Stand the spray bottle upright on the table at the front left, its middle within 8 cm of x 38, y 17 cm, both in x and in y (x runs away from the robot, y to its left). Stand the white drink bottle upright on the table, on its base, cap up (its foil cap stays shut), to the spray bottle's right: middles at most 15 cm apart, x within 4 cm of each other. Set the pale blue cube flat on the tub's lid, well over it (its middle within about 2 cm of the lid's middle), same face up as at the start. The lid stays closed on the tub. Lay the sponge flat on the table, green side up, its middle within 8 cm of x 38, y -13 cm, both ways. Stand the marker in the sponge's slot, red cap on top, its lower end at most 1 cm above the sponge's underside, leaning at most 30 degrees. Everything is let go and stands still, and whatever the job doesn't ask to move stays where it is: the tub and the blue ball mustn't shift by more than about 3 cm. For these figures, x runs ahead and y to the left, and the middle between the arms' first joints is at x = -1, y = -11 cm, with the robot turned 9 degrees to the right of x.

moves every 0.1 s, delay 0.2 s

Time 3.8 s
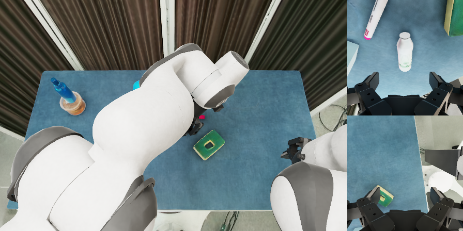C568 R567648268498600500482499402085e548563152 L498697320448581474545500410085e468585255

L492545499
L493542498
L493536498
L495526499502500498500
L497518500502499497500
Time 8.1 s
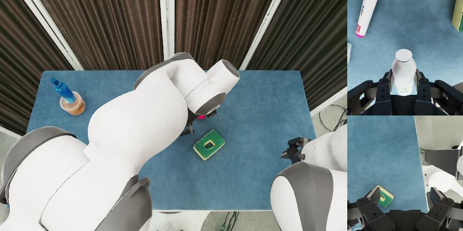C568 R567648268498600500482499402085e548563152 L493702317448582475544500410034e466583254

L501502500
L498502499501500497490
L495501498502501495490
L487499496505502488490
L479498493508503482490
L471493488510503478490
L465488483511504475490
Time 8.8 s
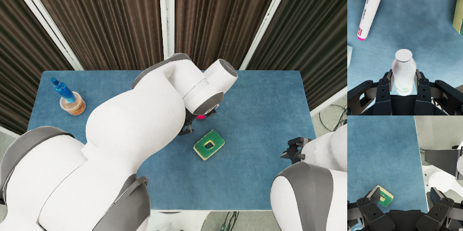C568 R567648268498600500482499402085e548563152 L493704318452585476543499410034e464581254

L463486479512504474490
L463485476513505473490
L464486474513505473490
L465487473512505473490
L465488473512505474490
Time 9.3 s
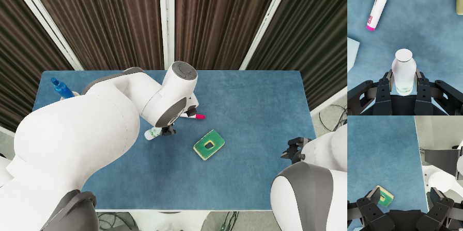C568 R567648268498600500482499402085e548563152 L483703318479597489539498408034e451569244

L466488475513505474490
L466488477513505475490
L465488478514505475490
L464487480513504476490
L463488482513504477490
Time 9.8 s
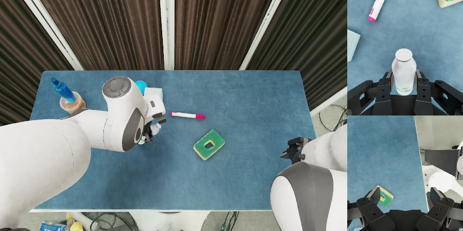C568 R567648268498600500482499402085e548563152 L473701313514599499534495406034e440561233

L461488483513504477490
L460488483513504477490
L460488482511504476490
L462488482510504476490
L464489482509504476490
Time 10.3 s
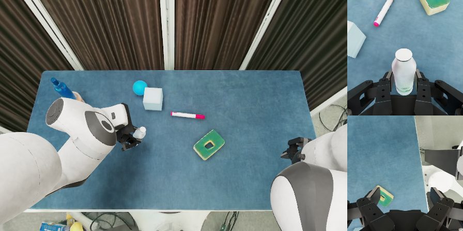C568 R567648268498600500482499402085e548563152 L463698310546588510528497404034e434558227

L465490481508504476490
L469495482507503477490
L472502484505503479490
L481514489503502485490
L488523494501501491490
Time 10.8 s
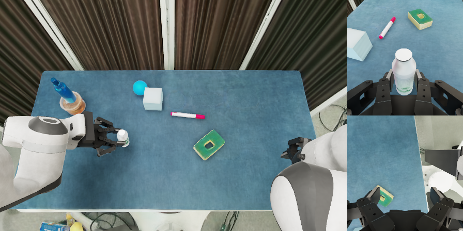C568 R567648268498600500482499402085e548563152 L450693306573567516521500402034e427558227

L495526498500501495490
L499525497
L499522496
L498519494
L498517493
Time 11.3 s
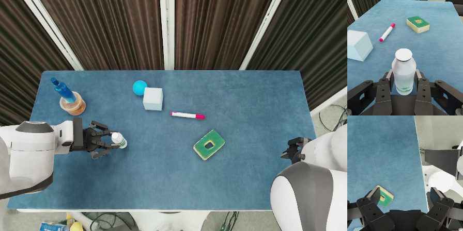C568 R567648268498600500482499402085e548563152 L447698306580557517519501402034e424562236

L498514493
L498512490
L498510487
L498509486
L498507487
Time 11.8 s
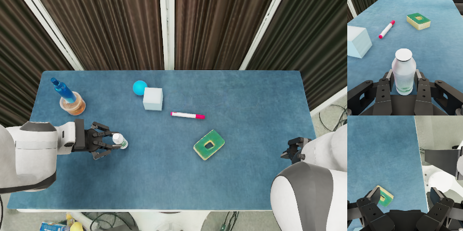C568 R567648268498600500482499402085e548563152 L446702306580557516519501402034e424564241

L498506487
L498506488
L498505488
L498505488
L498504489
L498503492
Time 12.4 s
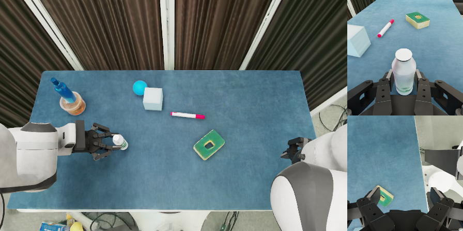C568 R567648268498600500482499402085e548563152 L446703305580557516519501402034e424564242

L499501495
L499501497
L499501497
L499501497
L499501497
L499501497
L500501498
hold
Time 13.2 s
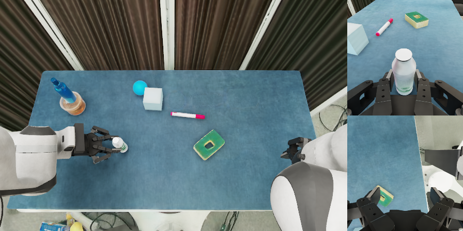C568 R567648268498600500482499402085e548563152 L446704303581557517520500402034e423564241

hold
hold
hold
L500501500500500501532
L500501500500500501532
L500501500500500501532
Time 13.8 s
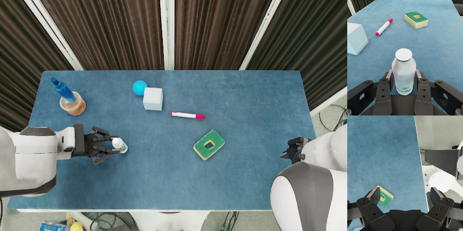C568 R567648268498600500482499402085e548563152 L446704303581557517520500402034e423564241

L501499501500500500524
L502498503500500500515
L502497504500500500505
L502497504
L501497504
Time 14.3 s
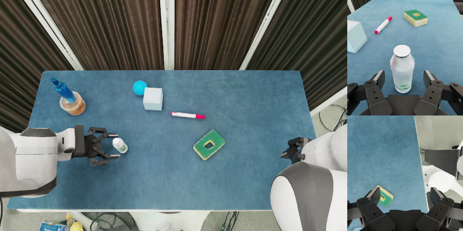C568 R567648268498600500482499402085e548563152 L446704302580558516520500402066e423564241

L500498503
L500499503
hold
hold
hold
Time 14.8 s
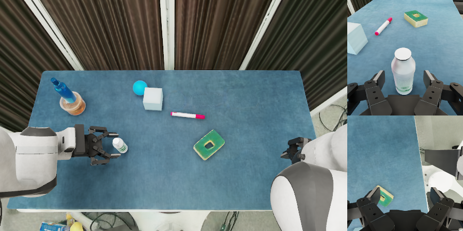C568 R567648268498600500482499402085e548563152 L446704303580558517520501402066e424564241

L496495498
L491489495
L486482493
L481476492
L472460489500500499519
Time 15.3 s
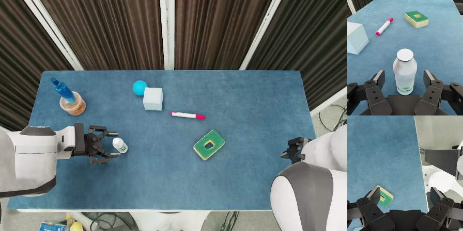C568 R567648268498600500482499402085e548563152 L445703303580558517520500402066e423563239

L465446486500500498519
L465432484501500497516
L467423483501500497507
L476425490500500500500
L483430496499500503500
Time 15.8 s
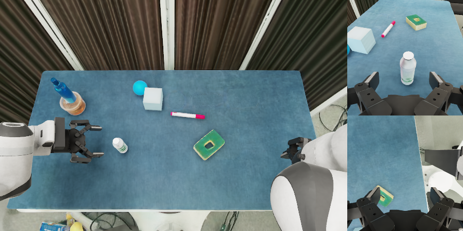C568 R567648268498600500482499402085e548563152 L434689303579560516520500402085e422559227

L485448509498501508500
L482465519497501512500
L481480522496502514500
L478491528495502517500
L475495531494502518500
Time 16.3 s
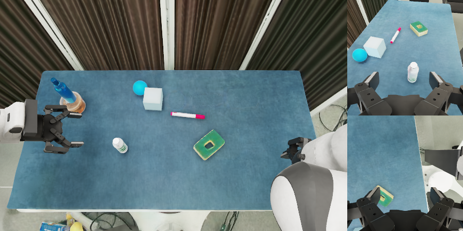C568 R567648268498600500482499402085e548563152 L426667307573566517521502402085e422555208

L476498530494502517500
L473499533493501518500
L471501536493501519500
L473502533493501518500
L472502535494502518500
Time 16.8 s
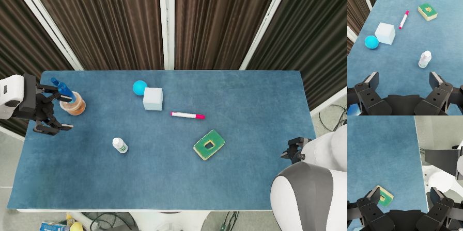C568 R567648268498600500482499402085e548563152 L418661318556582514521502402085e423556210

L470501537493502519500
L471502534494501518500
L470501536493501519500
L468501537493501519500
L470502534493501518500
